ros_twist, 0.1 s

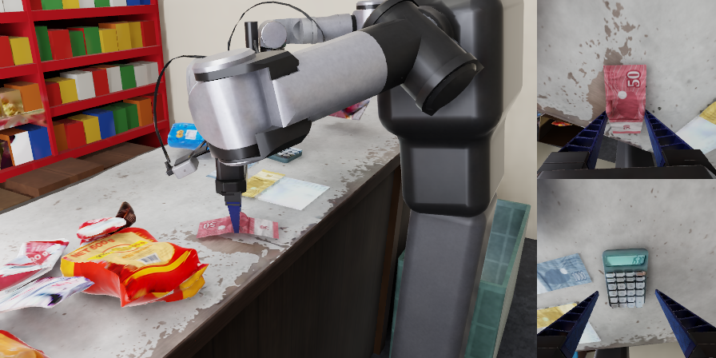R 458 -190 48, 0 0 -100, -15 -99 0, 102. L 290 246 28, -1 0 -100, 53 -85 -1, 64. Camera -203 936 470, 48 -79 -39, -85 -52 1

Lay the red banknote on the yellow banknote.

right_twist: {linear: {x: 0.000, y: 0.000, z: 0.000}, angular: {x: 0.00, y: 0.00, z: 0.00}}
right_gripper: {position: 0.103}
left_twist: {linear: {x: 0.010, y: -0.002, z: 0.021}, angular: {x: 0.00, y: -0.03, z: 0.00}}
left_gripper: {position: 0.045}
